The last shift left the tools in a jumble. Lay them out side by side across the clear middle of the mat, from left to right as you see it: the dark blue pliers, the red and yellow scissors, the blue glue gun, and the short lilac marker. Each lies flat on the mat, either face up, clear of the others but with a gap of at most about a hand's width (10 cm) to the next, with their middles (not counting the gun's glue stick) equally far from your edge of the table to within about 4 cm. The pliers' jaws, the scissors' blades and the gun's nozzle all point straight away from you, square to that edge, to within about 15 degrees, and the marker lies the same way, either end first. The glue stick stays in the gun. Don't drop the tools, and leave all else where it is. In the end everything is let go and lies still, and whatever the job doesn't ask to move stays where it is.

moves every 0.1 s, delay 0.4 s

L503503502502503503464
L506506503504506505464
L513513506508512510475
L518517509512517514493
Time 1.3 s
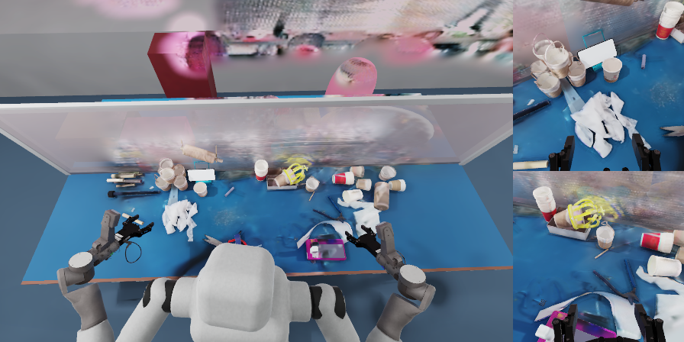C561 R602732312471558576594503534070e584723196 L384731321534558574591500458071e391715198

L526523513515521517500e501500499
L529527516517523520500e497502503
L534531518517524523500
L536530521517524523500
L540529525516524524500
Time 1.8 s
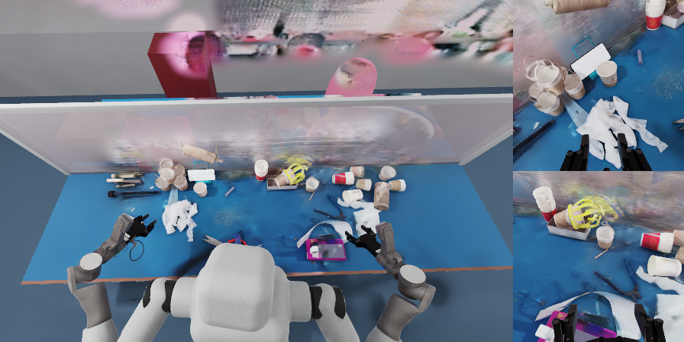C561 R602732312471558576594503534070e584723196 L390736325540551576575529441035e391717199

L541529527515524525500
L543527528514525525500
L543527529513525526500
L543526531511525527500
L543524532510525527500
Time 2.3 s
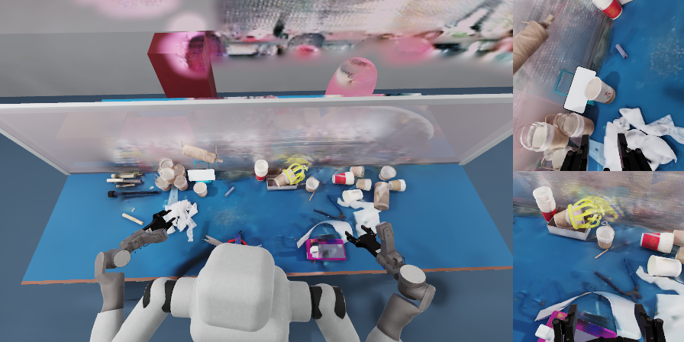C561 R602732312471558576594503534070e584723196 L408752335549549572523573435035e386720207

L541522532509526527500
L540522531507526528500
L537519531506527528500
L534517531505528528500
L531514532503528528500
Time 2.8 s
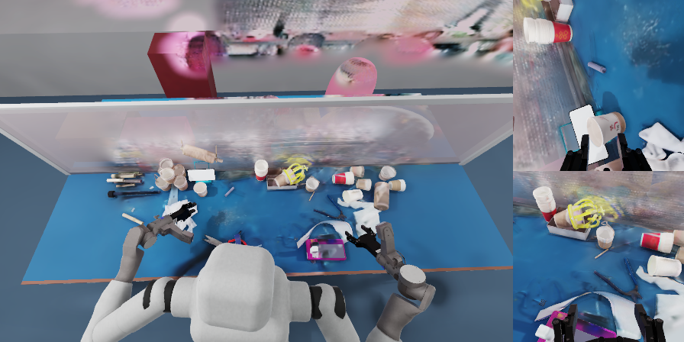C561 R602732312471558576594503534070e584723196 L428766350552560561459580456035e374723231

L533511534502529527500
L532506534502530525500
L529506532500529524500
L525506529498528522500
L523505527496528521500e523459572
